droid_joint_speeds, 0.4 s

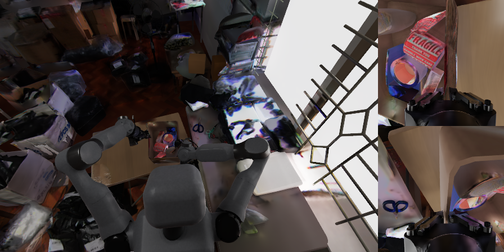R joints -133 -53 97 115 -41 -9 -61, 577 -45 203, 75 11 -65, -2 99 15, 6. L joints 101 71 -44 -88 1 -33 3, 616 163 208, 36 -27 -89, -5 95 -31, 10. Camera -124 -65 1223, 62 -4 -78, -9 -100 -2

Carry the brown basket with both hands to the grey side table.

[0.09, 0.39, -0.10, 0.25, -0.10, 0.13, 0.09, 1.00, -0.06, 0.05, -0.21, -0.23, -0.20, 0.19, 0.25, 1.00]
